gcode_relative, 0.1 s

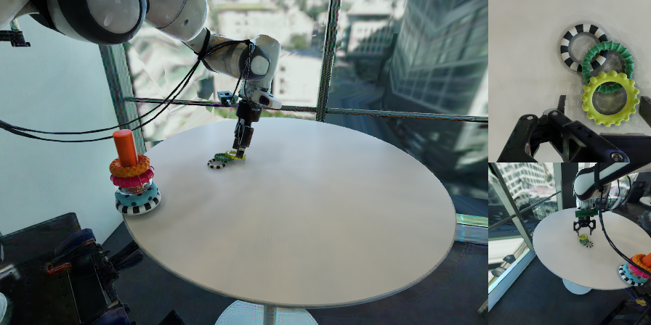R 663 169 27, -33 5 -94, 47 87 -12, 82. Camera 213 -453 415, 54 69 -48, 79 -61 0

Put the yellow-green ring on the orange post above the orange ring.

G91 G1 X-0.5 Y0.1 Z-1.2 A0.0 B0.2 C-0.1 S82.2
